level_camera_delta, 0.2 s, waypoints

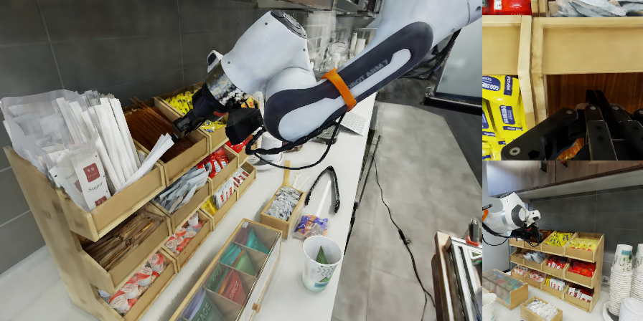R -144 253 569, -65 71 26, -41 -5 -91, 5. Camera 571, 1 48 88, 100 -3 0

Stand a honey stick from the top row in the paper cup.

R501481501500500499496
